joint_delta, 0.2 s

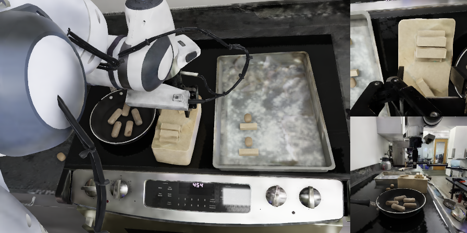R joints 24 13 -24 -134 12 145 -6, 518 -4 146, 0 2 -100, 7 100 2, 71. Camera -4 -208 872, 56 22 -80, 14 -98 -17

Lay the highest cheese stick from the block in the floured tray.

R527492492476474521563501
